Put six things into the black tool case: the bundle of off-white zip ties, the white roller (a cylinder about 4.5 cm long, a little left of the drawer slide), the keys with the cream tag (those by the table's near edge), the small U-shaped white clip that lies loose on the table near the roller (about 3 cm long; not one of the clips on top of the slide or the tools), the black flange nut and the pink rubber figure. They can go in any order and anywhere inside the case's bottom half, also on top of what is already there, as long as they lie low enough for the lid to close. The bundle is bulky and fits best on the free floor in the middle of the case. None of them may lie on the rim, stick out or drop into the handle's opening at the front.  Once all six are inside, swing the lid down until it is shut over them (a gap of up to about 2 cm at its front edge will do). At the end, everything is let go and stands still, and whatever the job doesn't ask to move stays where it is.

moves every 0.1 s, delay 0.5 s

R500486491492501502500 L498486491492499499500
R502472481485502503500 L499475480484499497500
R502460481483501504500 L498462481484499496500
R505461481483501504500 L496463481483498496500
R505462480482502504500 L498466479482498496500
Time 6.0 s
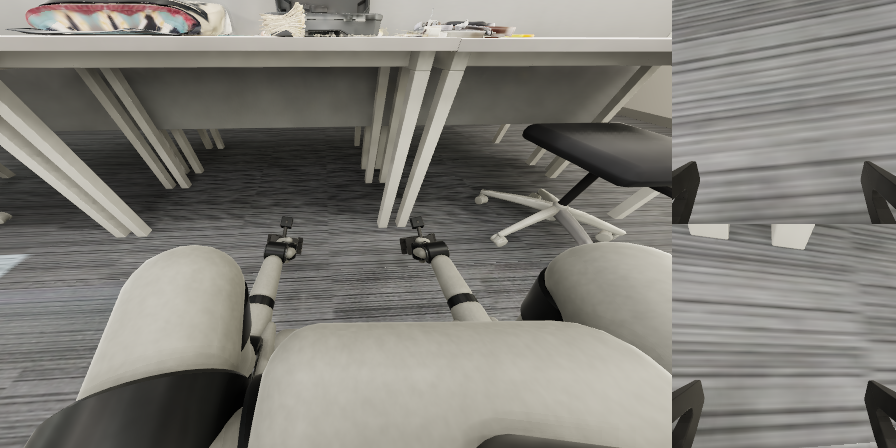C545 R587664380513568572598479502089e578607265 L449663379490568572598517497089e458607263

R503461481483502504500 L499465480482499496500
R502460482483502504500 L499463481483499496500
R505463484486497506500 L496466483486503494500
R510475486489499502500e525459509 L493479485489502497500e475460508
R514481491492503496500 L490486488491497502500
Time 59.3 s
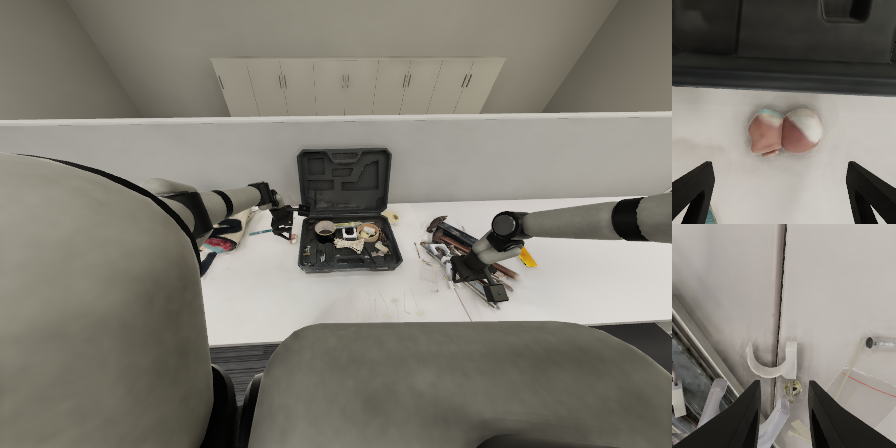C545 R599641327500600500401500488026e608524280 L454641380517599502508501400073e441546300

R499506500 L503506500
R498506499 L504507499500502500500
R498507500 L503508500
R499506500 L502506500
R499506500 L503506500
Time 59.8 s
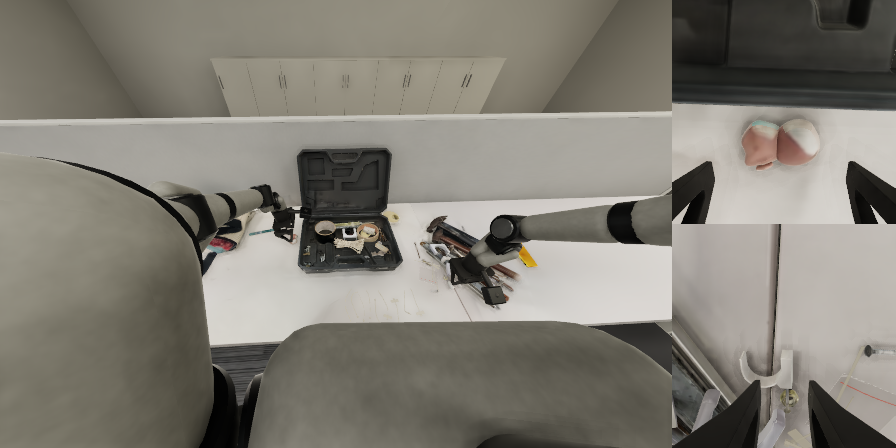C545 R599643327500600500401500488026e608525280 L455644379517599501507500400073e443548300

R499506501 L502506502
R499505501 L501505502
R499505501 L502505501
R500506502 L502505501
R500507501 L502505501
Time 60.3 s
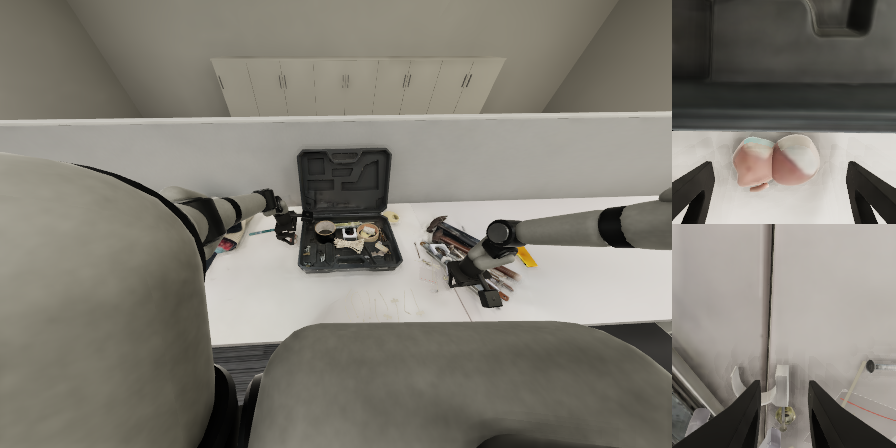C545 R598646326499600500401499488026e607527281 L456648379517599500505499400073e444550301

R499506502 L502504501
R498502503 L500502501
R498500503
R498499503
R498499503
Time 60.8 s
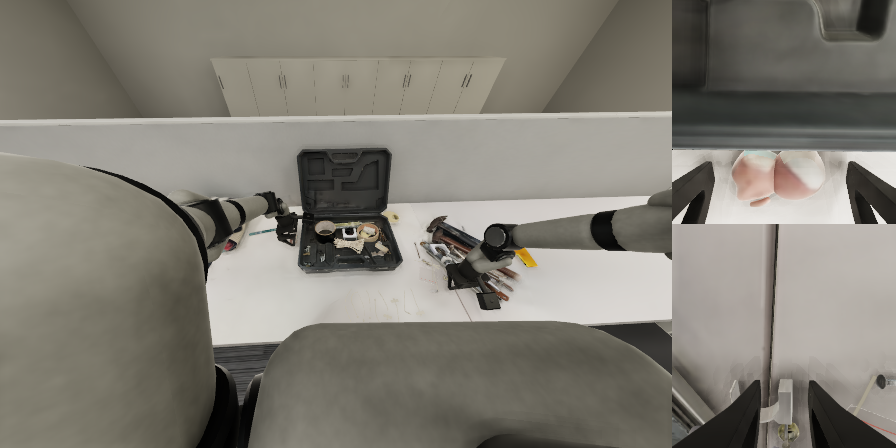C545 R599649325500600499401500488026e607529282 L457650379517599500505499400073e446552302

R498499503
R498499503
R499499502
hold
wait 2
L501499500
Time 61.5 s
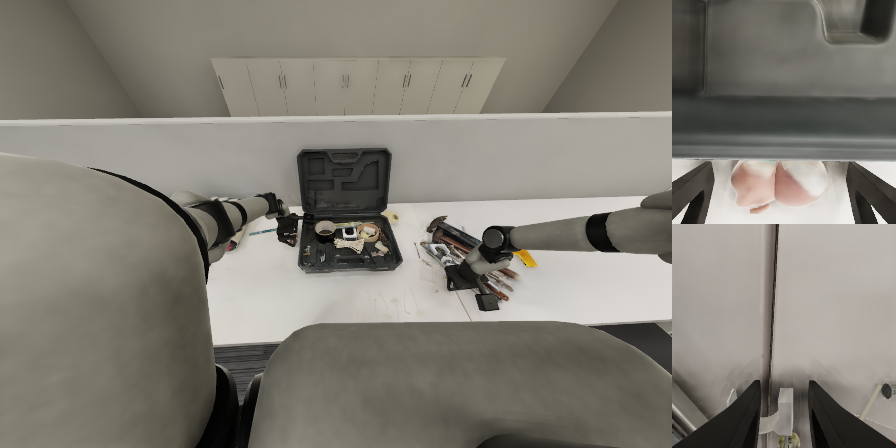C545 R599651325500600499401500488026e607530283 L457651379517599501505500400073e447553302

L500498500
R500499500500500500474 L501498501501500500460
R500499500500500500474 L501498501501500500460
R500499500500500500488 L502498501500500500460
L499496501500500500460
L499496500500500500460
R500500499500500500495 L502496500500500500460
R500499500500500500495 L501497500
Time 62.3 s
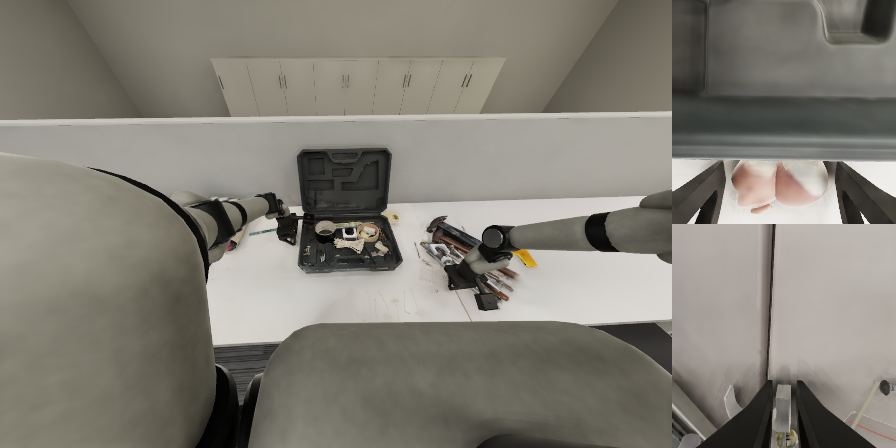C545 R598651326500600500401500488006e607531283 L457651379517599501505500400055e447553302

R500499499499500500495 L502497500
R500485500 L501491500
R500470500 L500484500
R499463503501507500495 L498477502501501500490
R500465503501513500495 L495473503501502500490
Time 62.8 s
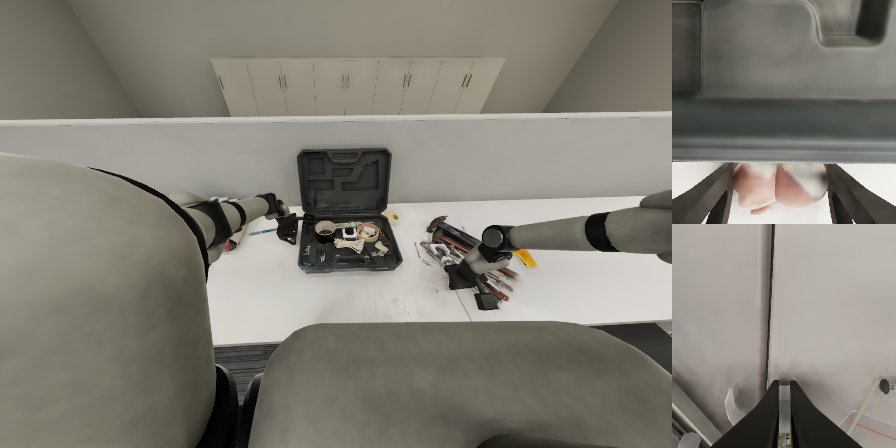C545 R598651326500600500401500488006e607530283 L457651379517599501505500400050e446552301

R496472503500517499495 L496473501501505501490
R489475507500519499495 L498474500502508501490
R482482511500519500495 L503475497503510501490
R478488515501519500495 L506476494503510501490
R477494514501519499495 L510481490503509501490
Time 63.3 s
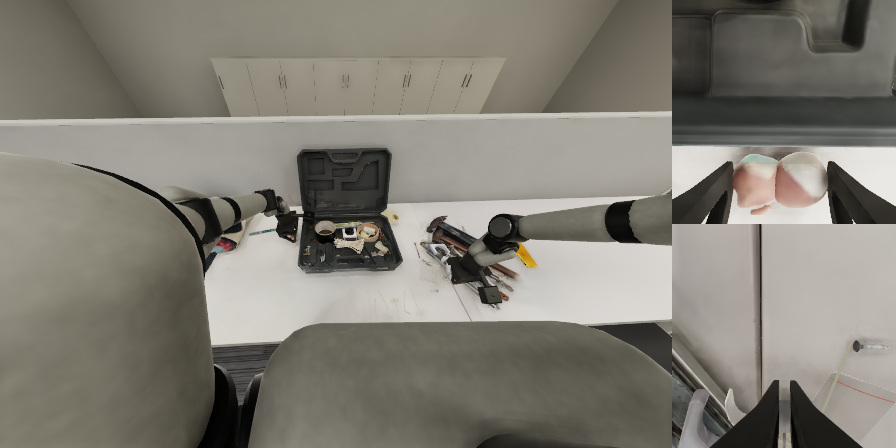C545 R597641327499600500400499493006e608525280 L458646379517598502504501400050e443549300

R475496513500518500495 L513485490503509501490
R474497515500518500495 L515491488503509501490
R473498515500519500495 L516494488503509501490
R472499512500518501495 L516496487503509501490
R472500511500518501495 L515496488503510501490
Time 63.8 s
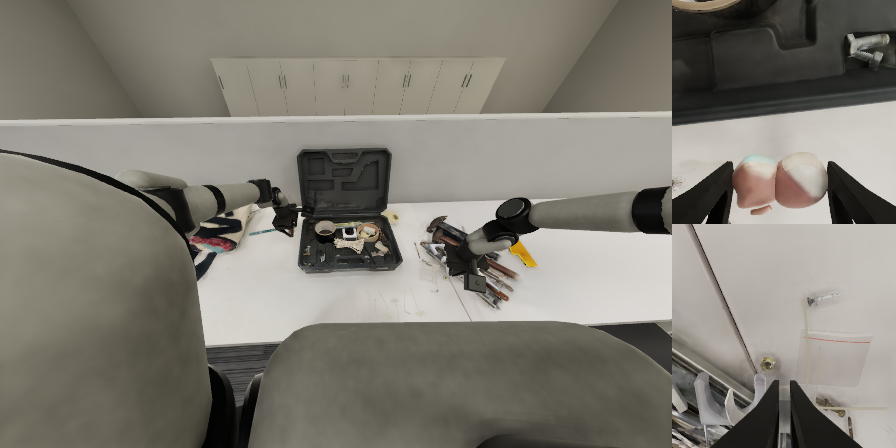C545 R591634330500600499404500527006e608520277 L459636377515599502489504401050e438542297

R473500511499519500495 L515496488503510502490
R472500511499518500495 L515496487503509502490
R471499511499518501495 L517496487503510501490
R472500510499518501495 L516496488504509501490
R472500510499518501495 L515497488504509502490
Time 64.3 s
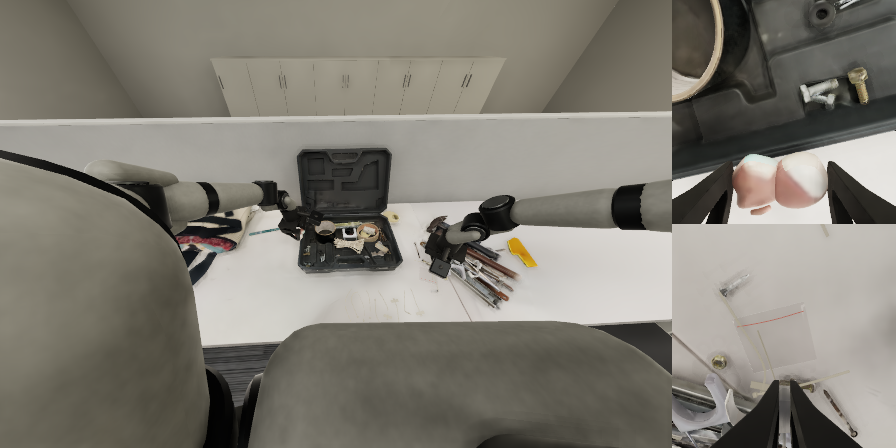C545 R579632337500600501419499558005e607521280 L467634370515599504473508404050e434537294

R471500510499518501495 L517497487503510501490
R470500509499518501495 L516496488503510501490
R470501509499518501495e491517515 L516496488503509501490
R470501509498518501495e490518515 L517498487503510501490
R471502507498519501495 L517500488503510501490
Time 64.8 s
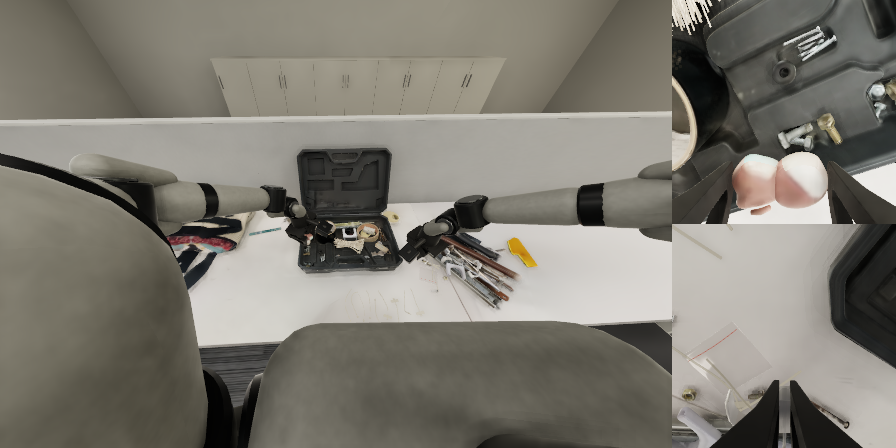C545 R567632344500600502443499582005e604524285 L476633363514599506457512410050e433535293

R471502507498518501495 L516506490503508502490
R471501510499518501495 L516510490503507501490
R472507512500513501495 L515514493502505500490e502513503
R475512510500507501495 L509516495e502515503
R479514505499504501495 L505516496
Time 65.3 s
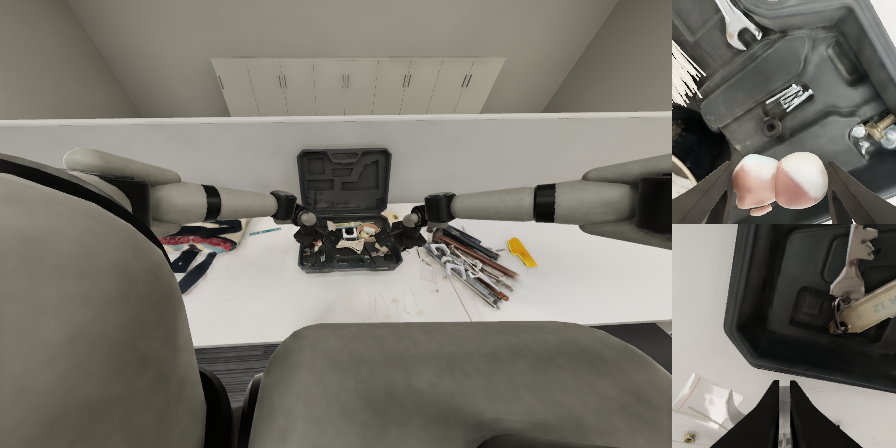C545 R555632350501600502474498597005e599531292 L484634356513599508443514419050e433533292

R487513503 L503510499
R493512502 L499506503
R497512500 L498504502
R497510501 L500503502
R496508502 L500503502
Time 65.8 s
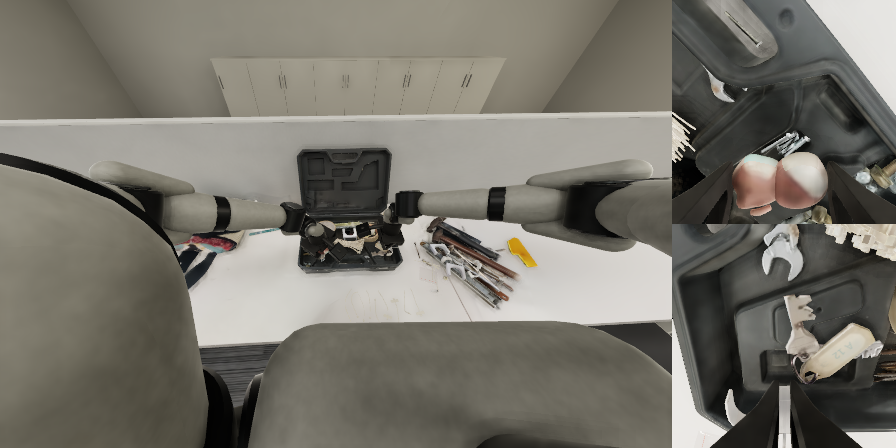C545 R543635355500600500497500600005e592539299 L489640352513599510436516425050e434537293

R495507502 L499503502
R496506502 L499502502
R496506502 L499502502
R497504502 L499501502
R497502501 L499500502
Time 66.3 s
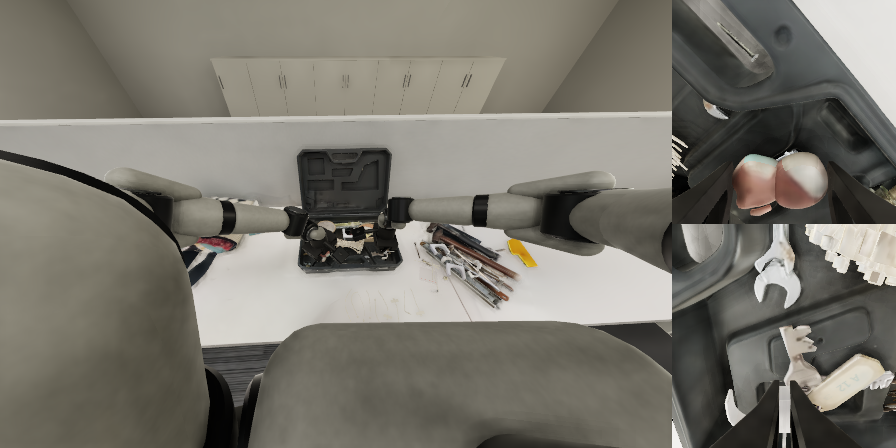C545 R541641355500600500499500600005e588544301 L490643352513599510436516425050e435539294

R497500501 L499499503
R497499502 L499499503
R498499502 L499499502
R498499501 L500499502
hold
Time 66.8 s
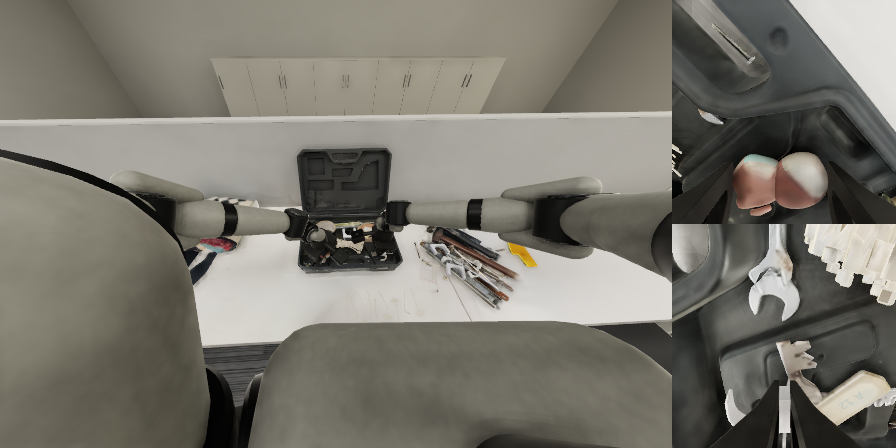C545 R540644356500600499499501600005e587546301 L490644352513599510436516425050e436540294

hold
hold
hold
R499500500500500500514 L500499500500500500514
R500500500500500500509 L500499500500500500511
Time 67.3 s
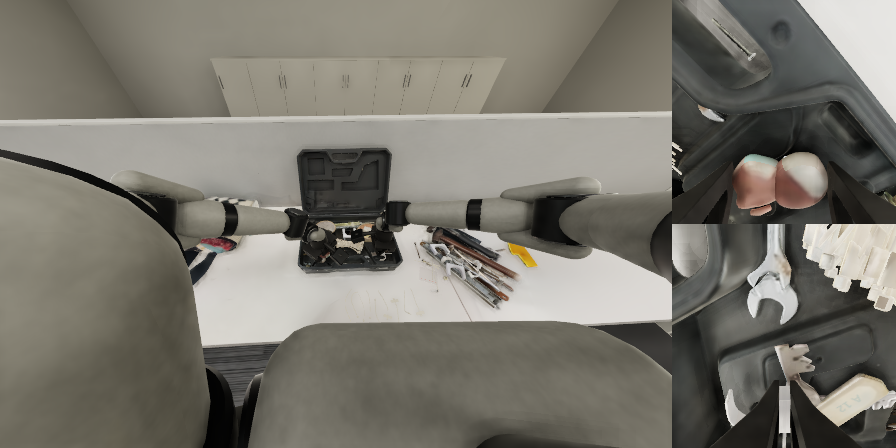C545 R540644356500600500499500600005e587546302 L490644352513599510436516425050e436540294

R500499500500500500507 L500499500500500500510
hold
hold
hold
hold
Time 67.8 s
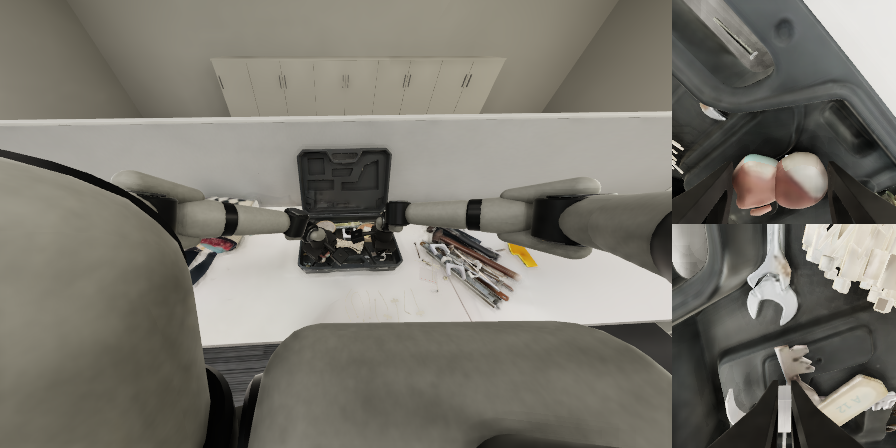C545 R539644356500600500498500600010e587546302 L490644353513599510436516425055e436540294

R501487502 L497486497
R502475504 L495472495
R503474506500503505500 L488466489
R505479506500507509500 L478471484
R508488503500507510500 L476478480
R507491502500506510500 L475485477
R505492502500507511500 L475490474
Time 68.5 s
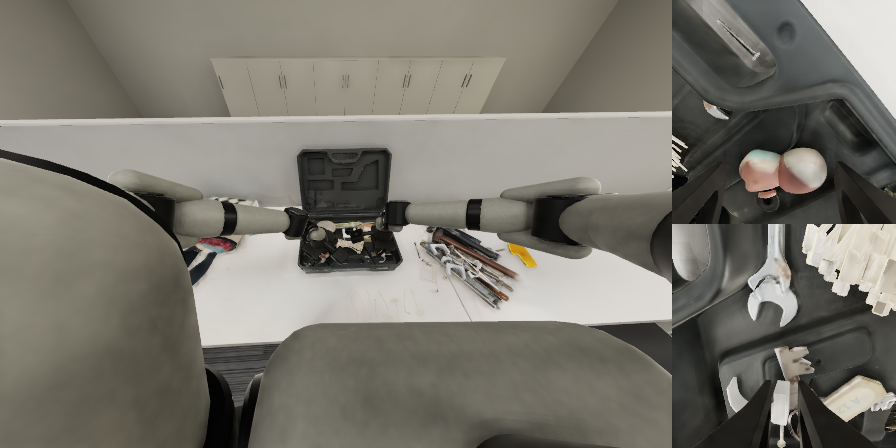C545 R539642356499600500498500600014e588546301 L490642352513599511436517425060e435539293

R505492503500507511500 L474495474
R506492504500507511517 L473496475
R506493504500507511517 L473495475
R506493504500507511511 L474496474
R506494504500506511540 L473497474
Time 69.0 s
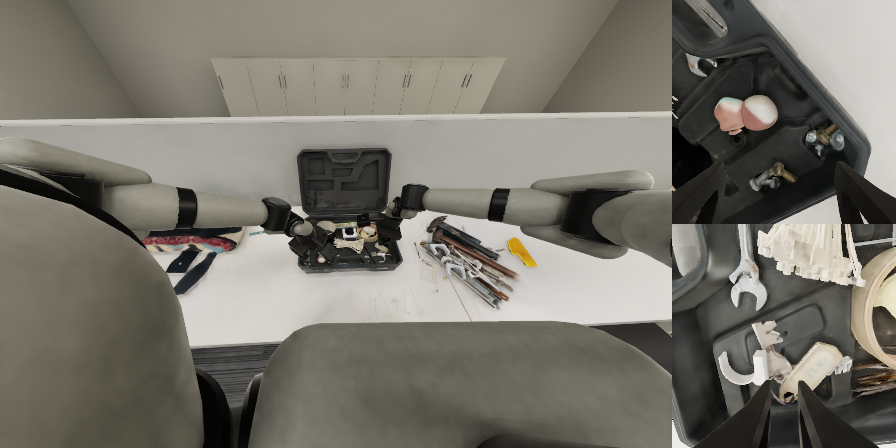C545 R540632360484599503508499600014e594542298 L481630345512599511436517425060e427527285

R506494505500506511540 L474496474
R506494505500507511540 L475496474
R507494506500507511527 L474496475
R507495506500507511516 L475496475
R507496506500507511506 L475497474
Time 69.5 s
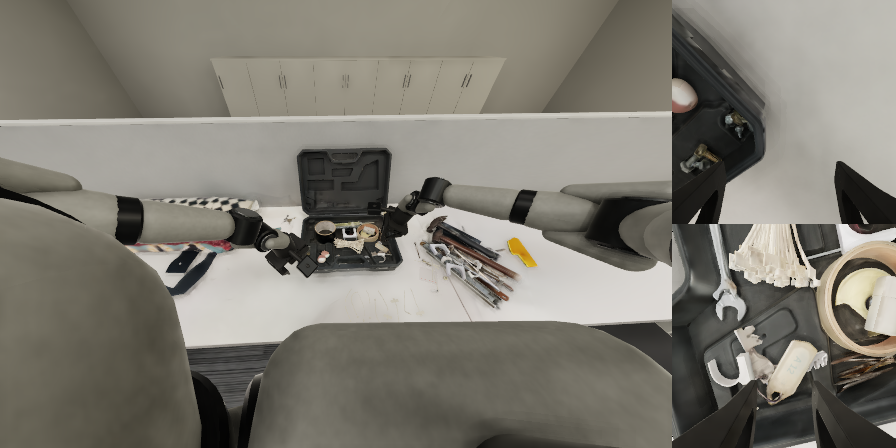C545 R542627364465594507519500598037e601543293 L467629332512599511437516424060e422520273

R507496507500507511500 L475496474
R509497508500507511500 L475496474
R509497507500507510500 L475496475
R509495508500508513500 L476496475
R510493511500510515500 L475496475
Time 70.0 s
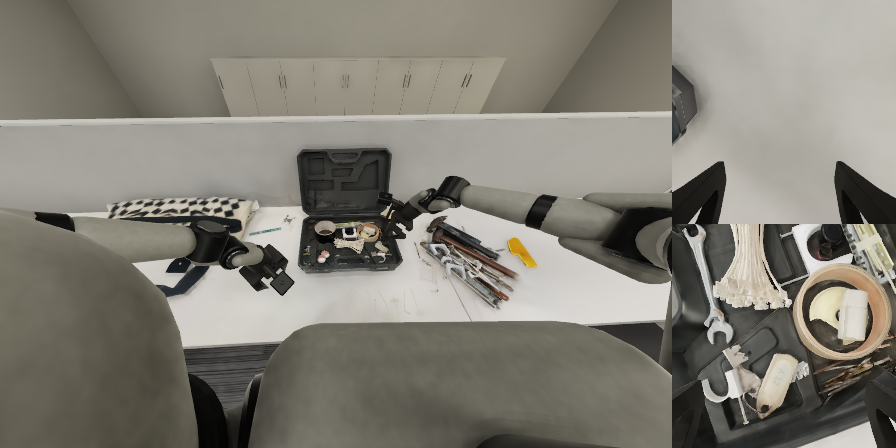C545 R543623368448585513529503596089e605545290 L454628321512599511436516424060e418515261

R512493513500511516500 L484498484
R511494512500510516500 L492499493
R511494511501510517500
R511493511500510517500e503517492 L502499499
R511494510500510516500 L502499499
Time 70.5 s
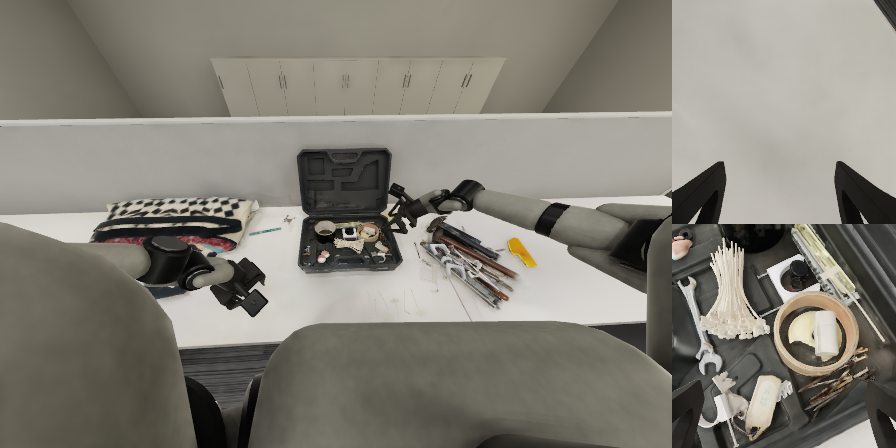C545 R546618374433571522539509591089e608548287 L442627309513599511436516425060e417511250

R509494510500509517500 L502499499
R508495510500509517500
R510494512500510517500
R505490512501509518500
R505491512501509518500
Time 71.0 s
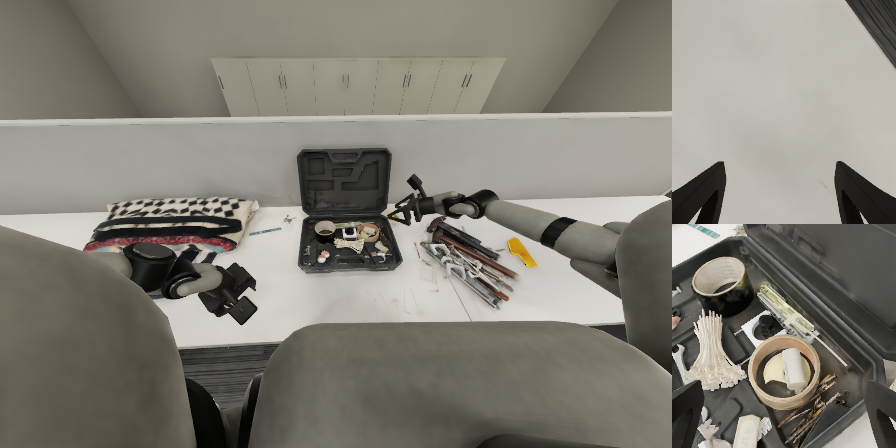C545 R551612382421549537551520583089e609554284 L439627306512599511437516424060e417510246

R506494510500508516500
R504495508500506513500
R503495507501505511500
R501496504501502507500
R500498502500502506500
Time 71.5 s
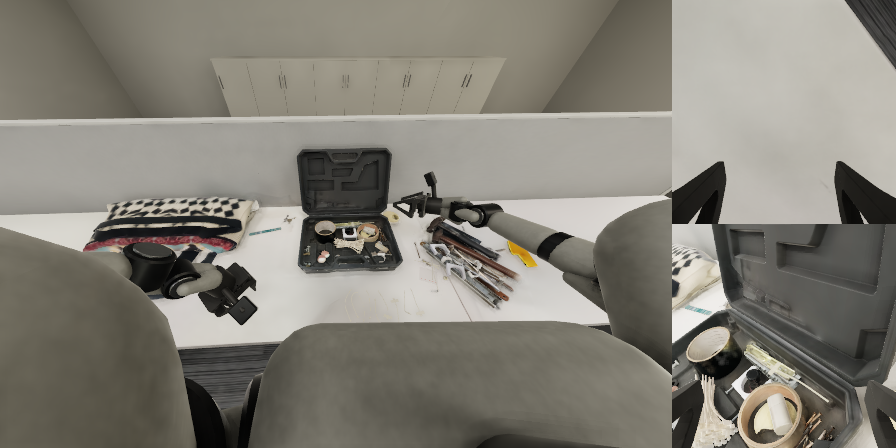C545 R557607389418525552558534574089e609561282 L439627306512599511437516424060e417510246

R501497503500503507500
R502496505500503508500
R502497504500503507500
R503497504500503507500
R501498502500502505500
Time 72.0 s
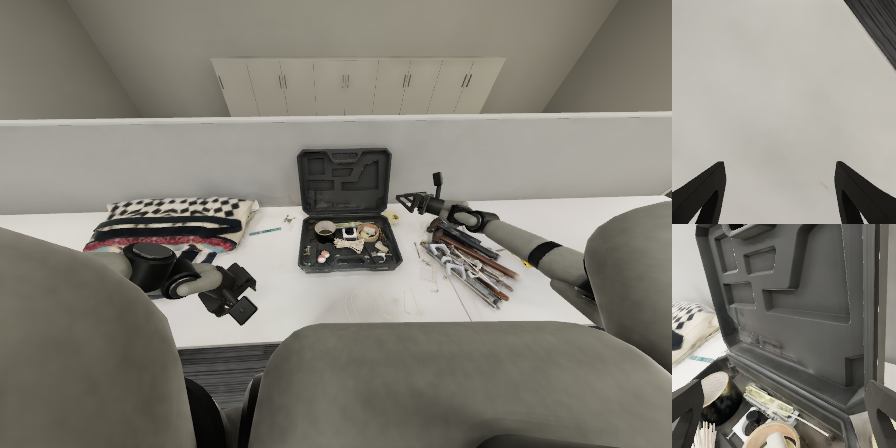C545 R559605394421510560558544569089e607566281 L439627306512599511437516424060e417510246

R499500501500501503500
hold
hold
hold
hold
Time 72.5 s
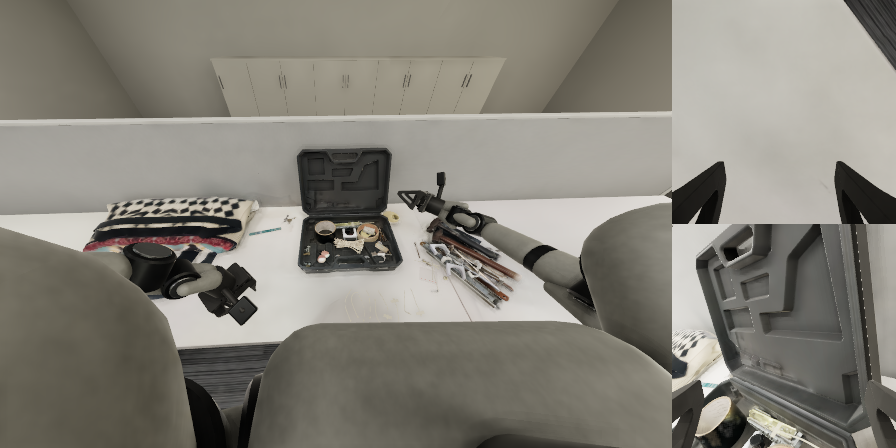C545 R561603396424502565557549566089e606568281 L439627306512599511437516424060e417510246

B505500500
B510500500
B515500500
B518500500
B519500500
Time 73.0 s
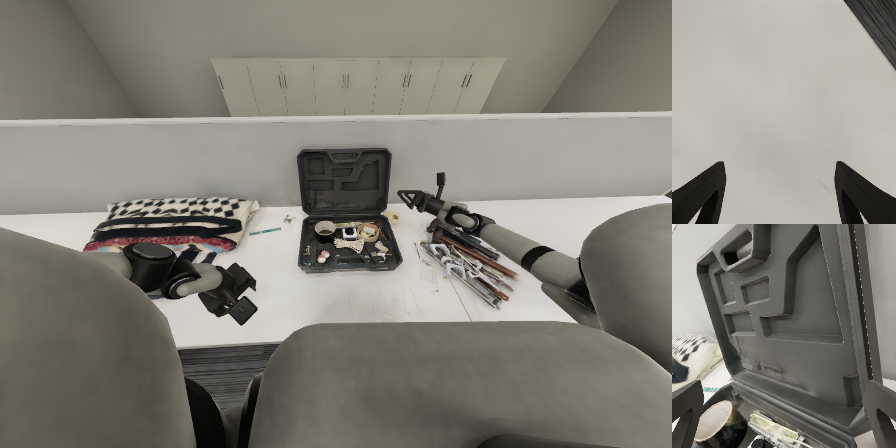C545 R561603396424501565556550566089e606569281 L439627306512599511437516424060e417510246

B519500500
B519500500
B519500500
B519500500
B519500500
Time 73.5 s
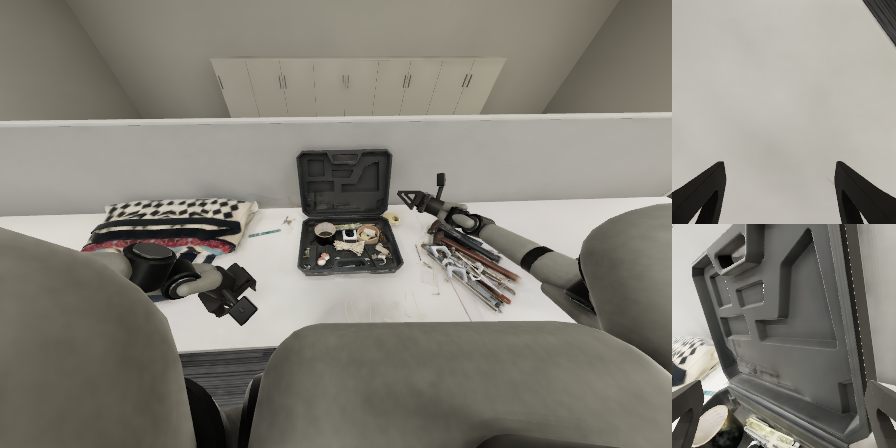C545 R563603394424500565557551565089e608570278 L441627303512599511436516425060e420510244

B519500500
B519500500
B519500500
B519500500
B519500500
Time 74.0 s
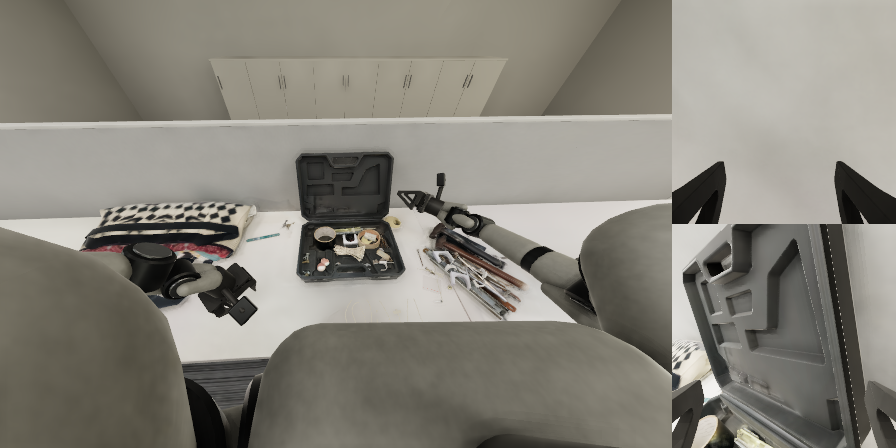C545 R565601393424500565556551565089e610568278 L443625303512599511436516424060e422508243

B519500500
B519500500
B519500500
B519500500
B519500500
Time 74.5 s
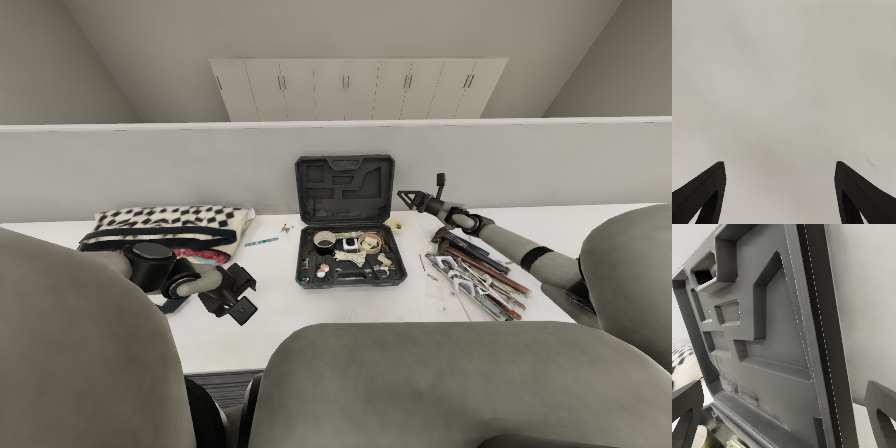C545 R560603395424500565556551565089e605570280 L438627305512599511436516425060e417510245

B519500500
B519500500
B518500500
B518500500
B514500500
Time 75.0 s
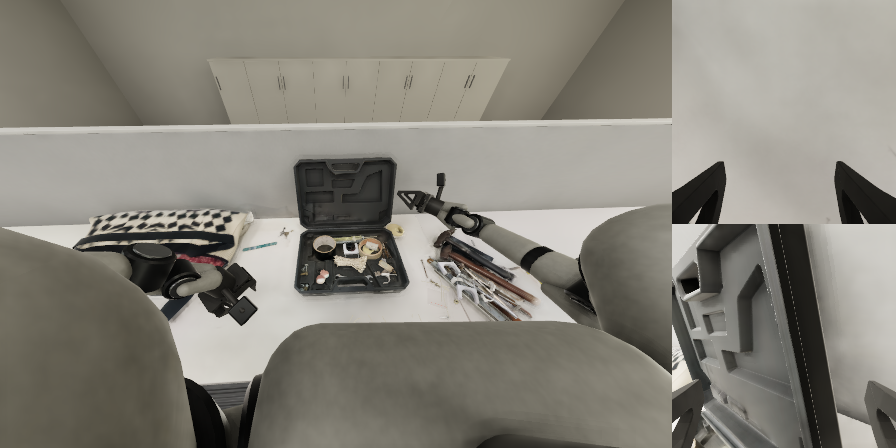C544 R561603396425500566557551565089e604569280 L437626307512599511435516425060e415510248

B509500500
hold
hold
hold
hold
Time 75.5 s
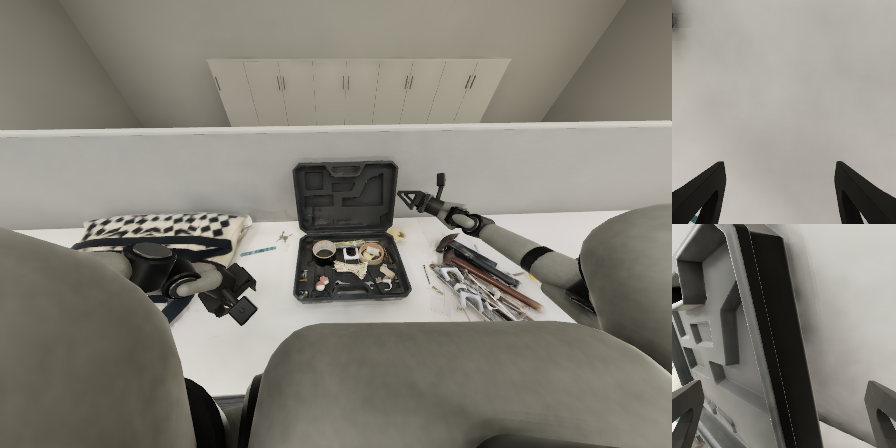C545 R564604393424500565556551565089e609570277 L442627303512599511436516425060e420511243

R493499504501498499500
R486499509501497499500
R478499510501496499500
R474496508502495499500
R475498504502495499500
R475502501501495499500
R475502500500495499500
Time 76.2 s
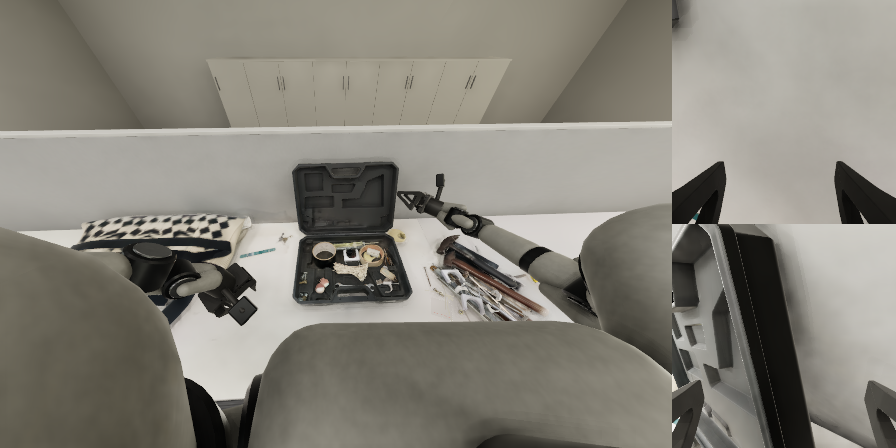C545 R561608390424500565556551566089e606574276 L440631299512599511437516424060e419514239

R476501500501495499500
R485494494506494493500
R493490488510494488500
R499486484513493486500
R500483484514493486500
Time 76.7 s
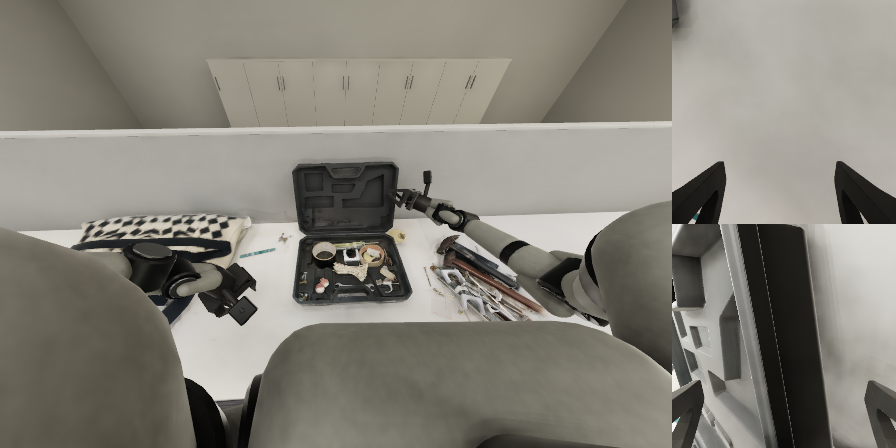C545 R551608393420499560552548571089e601575280 L440631299512599511437516424060e419514239

R499484482514492486500
R499484480515492486500
R500485480515492486494e514490488
R500488479514492486494e514490487
R502490478514492487493
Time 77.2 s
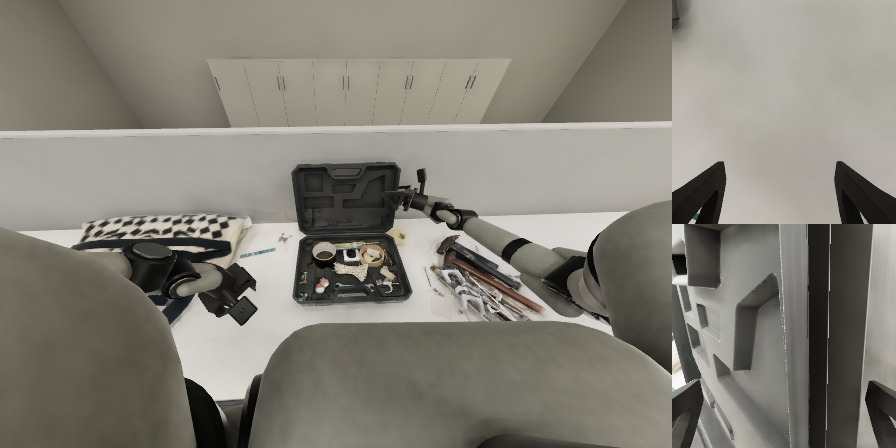C545 R547605389415503552551530581090e603573280 L440631299512599511437516424060e419514239

R503494475514492486500
R504496473514492486500
R503497472513492487500
R503500469513493487500
R504502468514493487500
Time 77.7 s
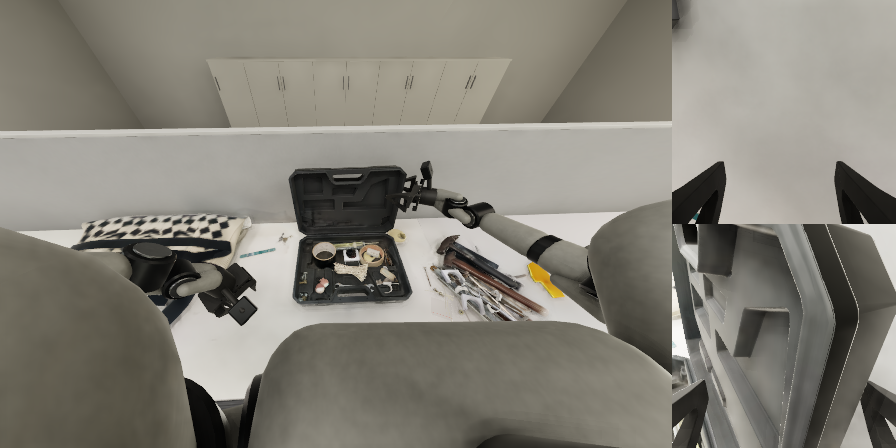C545 R548598380411512544543496590084e610568275 L440631299512599511437516424060e419514239

R504504466514493487495
R503505465514494488495
R503509463514494488500
R505514462514495487500
R505517463514495488500
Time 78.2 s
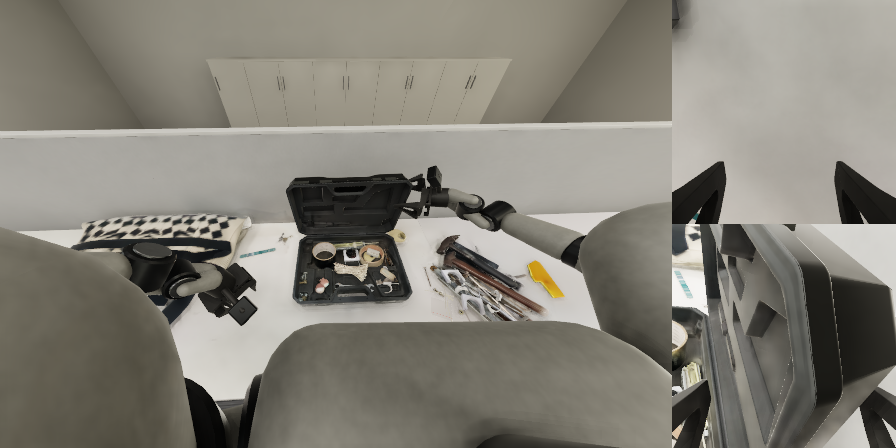C545 R550595367409522535526464590082e617560268 L440631299512599511437516424060e419514239

R504517465514495490500
R504512478509497494500
R503514479509497494500
R502517476513497493500
R501514479511497495500
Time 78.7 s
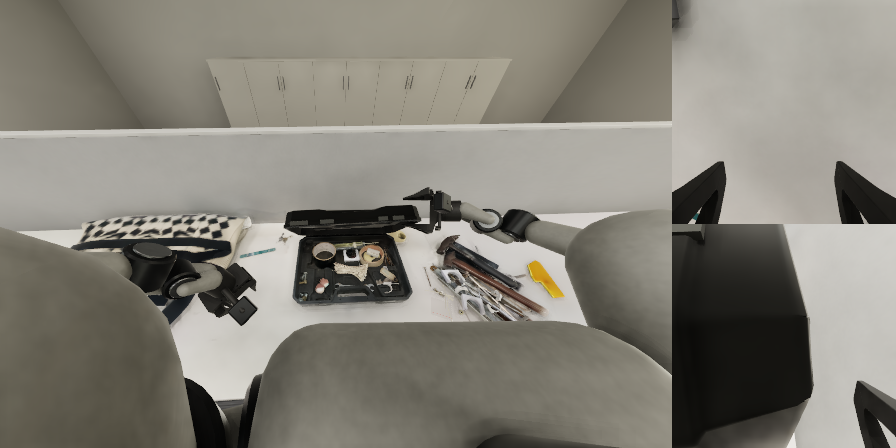C545 R552599350411532532506438578077e622551261 L440631299512599511437516424060e419514239

R501519480510497495500
R501521480514497494500
R501517483512498495500
R502522484511498495500
R501525484514496495500
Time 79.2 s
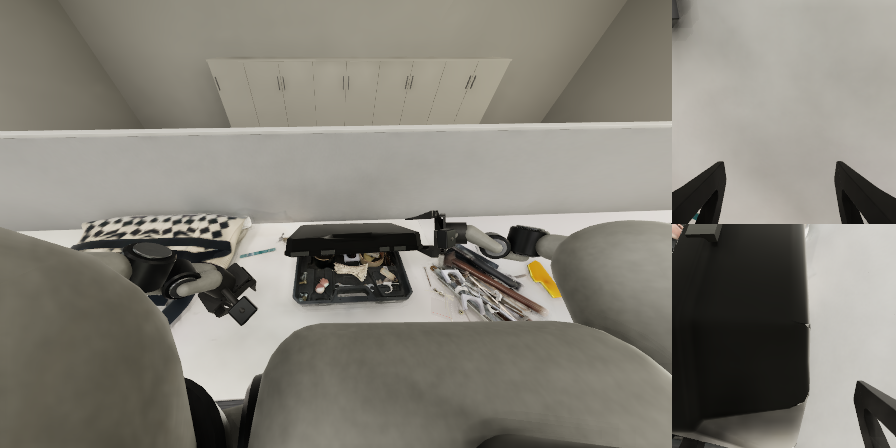C545 R553608337413537533492424564077e624547256 L440631299512599511437516424060e419514239

R500519488512497496500
R500523489511498496500
R500525489515497495500
R499515494510499497500
R499510496506500499500e500515490
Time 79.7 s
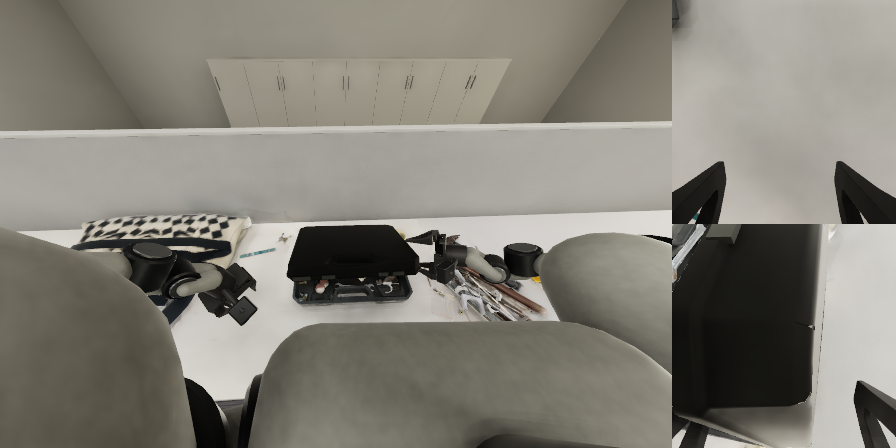C545 R555619328415539536480413546077e625549254 L440631299512599511437516424060e419514239

R499507498507499499500e500516490
R503507492504499500500
R506503488
R507497488
R509501485
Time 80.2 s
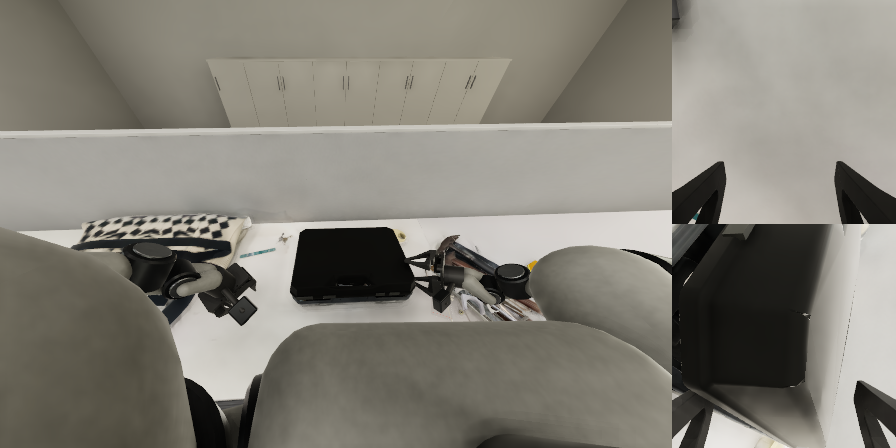C545 R556631323417540540470409529077e625556251 L440631299512599511437516424060e419514239

R508511477496499501500
R509506480497500502500
R518494487e490526460 L497499500
R520495480e486531454 L498501500
R520499481497502501500
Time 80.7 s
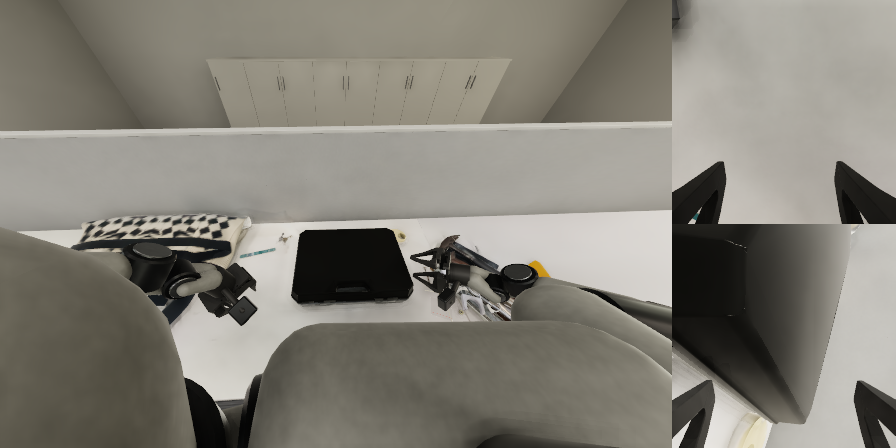C545 R561630324418537543468407520077e625561244 L441631299513599511437516424060e419514239

R510500489
R509483494e488516479
R512468493e484518473
R510474497
R503492499
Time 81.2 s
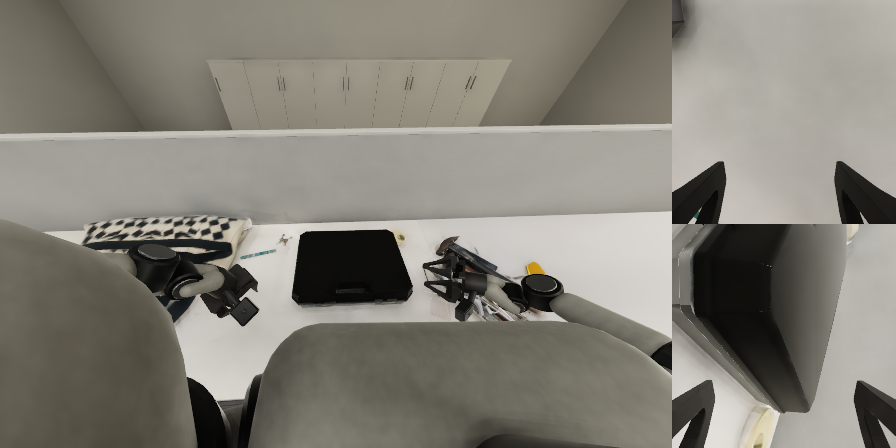C545 R568631317416537541470407522077e622572230 L441632299513599511436516425060e419515241

R498503498
R498502498
R498501499
R498501499
hold
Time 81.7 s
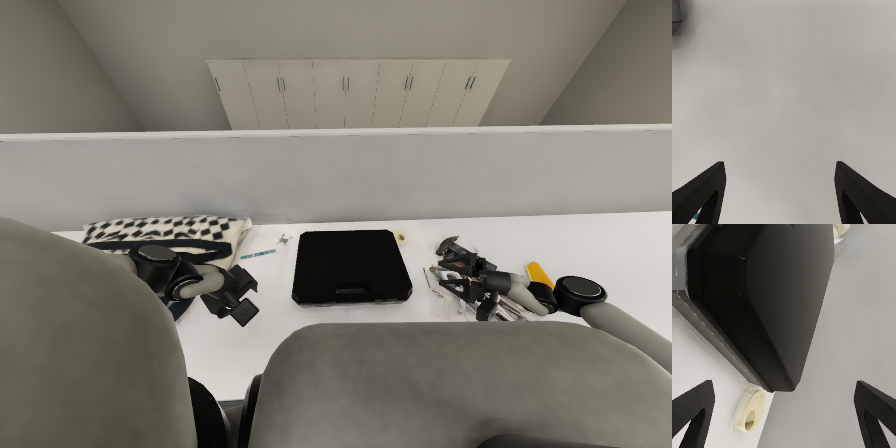C545 R574622314417537542470407522077e617578221 L441633299513599511436516425060e419515241

hold
hold
hold
hold
hold
hold
